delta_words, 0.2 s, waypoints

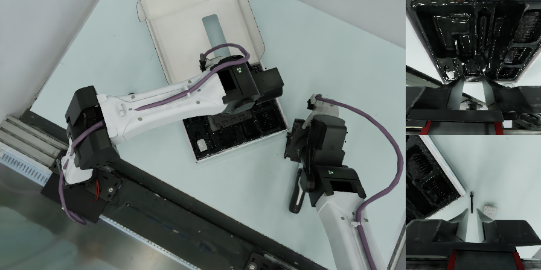R 246 690 93, 13 84 53, 98 -2 -21, 22. L 57 658 149, -6 98 17, 94 0 34, 46. Camera 757, 0 99 17, 100 0 0

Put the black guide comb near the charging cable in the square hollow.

R right 0 tipaway 0 open 1 L right 2 up 5 near 9 tipnear 1 cw 2 close 12
